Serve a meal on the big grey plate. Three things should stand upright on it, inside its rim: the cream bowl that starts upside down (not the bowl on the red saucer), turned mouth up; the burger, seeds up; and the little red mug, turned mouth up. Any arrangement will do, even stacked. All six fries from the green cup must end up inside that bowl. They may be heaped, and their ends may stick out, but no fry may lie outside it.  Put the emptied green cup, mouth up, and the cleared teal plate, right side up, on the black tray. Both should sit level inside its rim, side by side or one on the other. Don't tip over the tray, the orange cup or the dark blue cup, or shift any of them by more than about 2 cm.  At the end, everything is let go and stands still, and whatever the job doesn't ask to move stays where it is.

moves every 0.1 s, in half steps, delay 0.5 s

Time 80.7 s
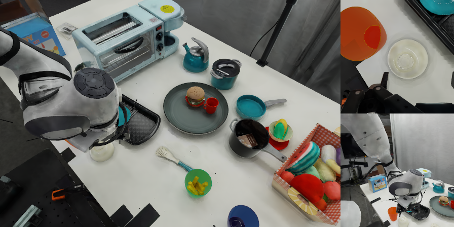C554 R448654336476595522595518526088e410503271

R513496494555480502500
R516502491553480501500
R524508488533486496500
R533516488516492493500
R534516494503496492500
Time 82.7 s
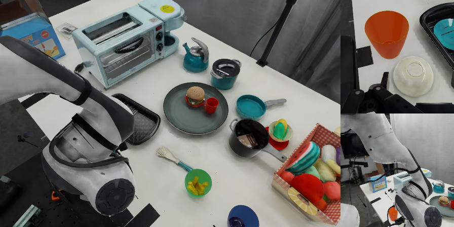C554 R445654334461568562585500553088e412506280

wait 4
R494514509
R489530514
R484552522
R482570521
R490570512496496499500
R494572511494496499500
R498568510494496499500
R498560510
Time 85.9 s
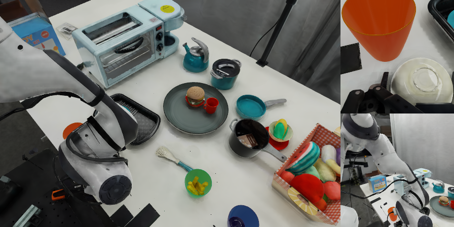C554 R440671343461567563585500553087e409521306

R499506494496500497460
R499506494496500497460
R499506494
R499506494
R499506494
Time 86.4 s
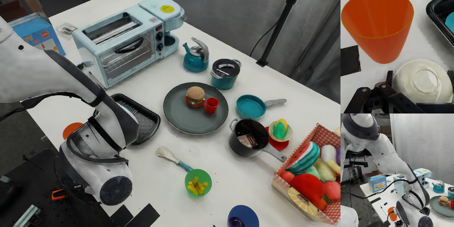C554 R440670343461566564585500552078e410521306

R499506494
R499506494
R499506494
R499506494
R499506494
R499506494
R499506494
R499506494
R499506494
R499506494
R501496492
R502486490
R504470487
R507456483
R507440481
R501428482
R502414486499496496490
R506404489499492492490
R514404501504484480490
R519408509507478473490
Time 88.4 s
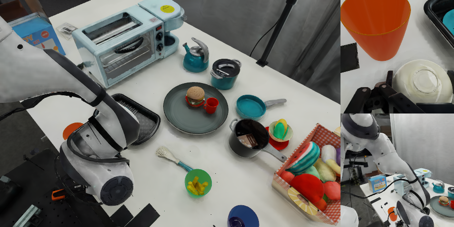C554 R442669342462567563585499553078e410520304

R522420514510472467490
R523432516511468463490
R531444518511468461490
R537452521511466459490
R543462522510466457490
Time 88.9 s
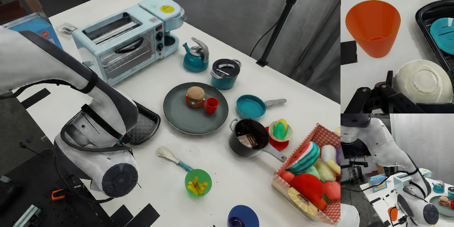C554 R449657342465572560580490559078e409511291

R547468523510466457490
R549476523508466457490
R551480523508464455490
R555486522506464454490
R559494523504466454490
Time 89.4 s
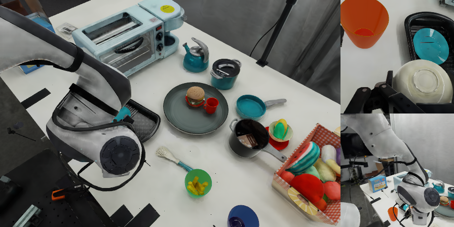C554 R455650346471576558564470571077e411505279

R562500525505466452490
R566504528505468452490e494516544
R568506528505468452490e496518546
R570506529505468452490
R572504527505470452490
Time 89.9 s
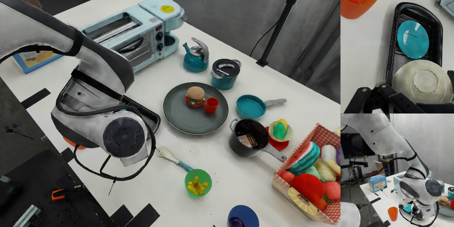C554 R466645351479578559534449579077e410506280

R574502530505470450490
R574502530505470450490
R574502530505470450490
R574502530505470452490
R574500530505468452490
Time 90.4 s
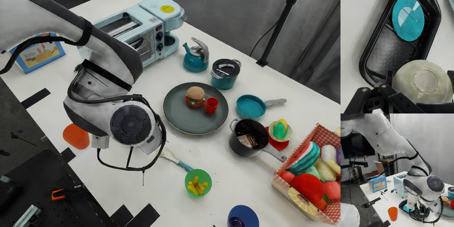C554 R477645357489579560501440580077e409509288

R574498531507468452490
R573498533507468452490
R571498535508466453490
R569500535508466455490
R569502535508466455490
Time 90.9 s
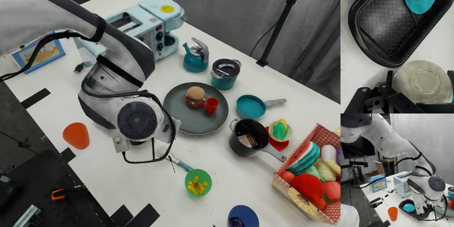C554 R487646362499578562471440575077e410513295

R569502535508468455490
R567506534508468453490e526538535
R565508534508466453490e529540534
R563512534508466453490
R563514532508466453490
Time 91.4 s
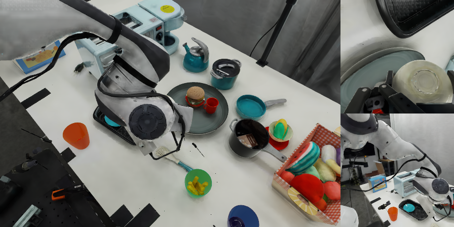C554 R500647368508573568438450561077e412520304

R561522531508468453490
R557528533507466452490
R555534532507468452490
R551534532506470456490
R542526526506476465490
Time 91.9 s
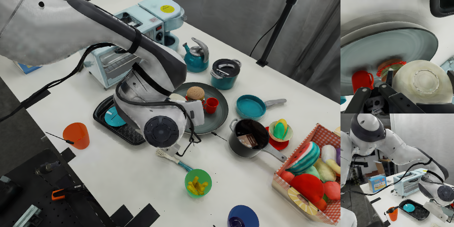C554 R510650373512566574415468543077e416528311

R533522522505482474490
R525516519504488480490
R521508518503490484490
R517502517502492486490
R514494515502494490490
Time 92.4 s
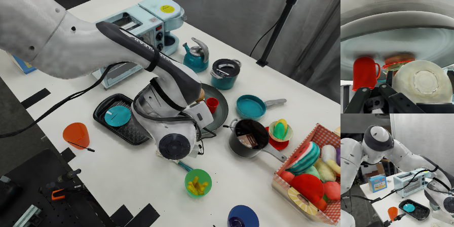C554 R517657377514560579404488526077e421538317

R512492512503496492490
R510492512503498494490
R508494510503500494490
R506500509
R507500507
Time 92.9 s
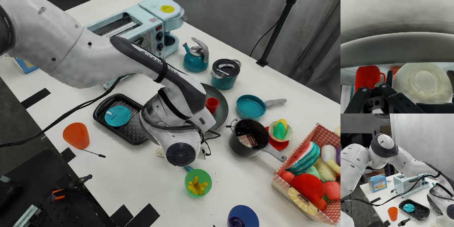C554 R520664378513558580402497519077e424545320

R505500507
R505500507
R503500507
R503500505499498496514
R503500505499498496511
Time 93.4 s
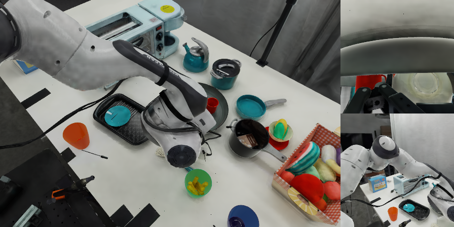C554 R521665379514556581402498518077e425547320

R503500505499498496511
R505496505498498498505
R507488505
R507484505
R504486501
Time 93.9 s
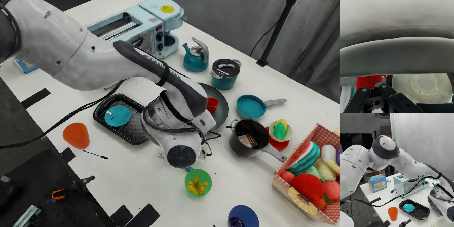C554 R521665379514556582402498518080e425547321

R502490498
R499492496
R499492496
R496492497
R496492497
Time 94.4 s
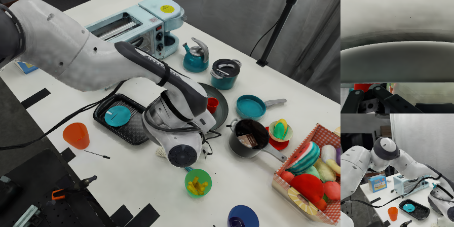C554 R521666380514556582401499517088e426548321

R494494497
R494496497
R493498495
R493500495
R494502497
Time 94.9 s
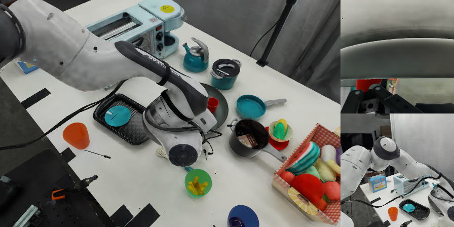C554 R522665380514556581402500517088e426548321

R496502499
R496500499
hold
hold
hold
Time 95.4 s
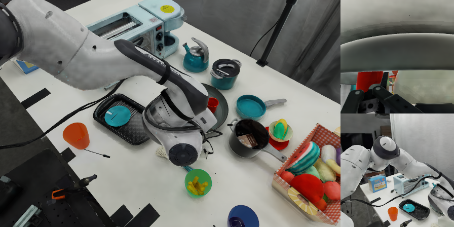C554 R522665380514556581402500517088e426547320

hold
hold
hold
hold
R502478500
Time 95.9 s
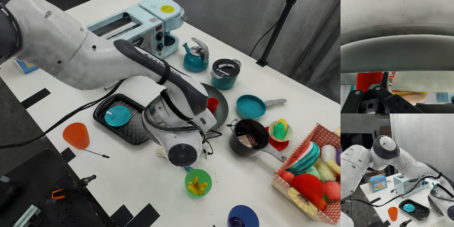C554 R522665380514557581401500517088e426547320

R500458500
R496426477500508500500
R492404452500514500500
R487410427500520502500
R479426413502522502500
R476442406501522504500
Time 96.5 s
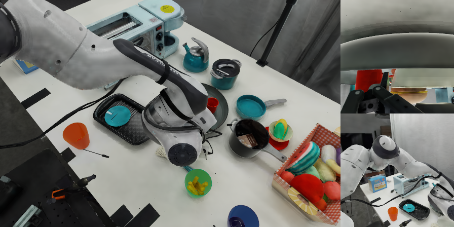C554 R522664380514557581401500517088e425545320

R478462429502516502500
R480474429500514500500
R483480426498514498500
R485482414498516498500e493446446
R490482433501512496500e498454453
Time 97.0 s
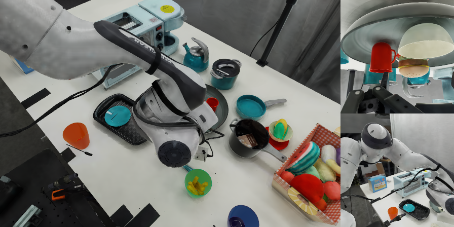C554 R522650370521558579404500526088e420534315

R490480431501514494500
R493480426501516494500
R495480414501518494500
R500480433501516492500
R502480431503516492500
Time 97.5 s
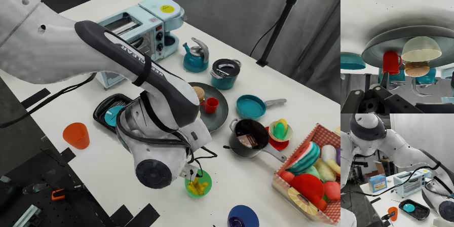C554 R518648354528560575407497537088e417525308

R503480429502518490500
R503480417502520490500
R505480436502518490500
R504478432501518492500
R507478426501520492500
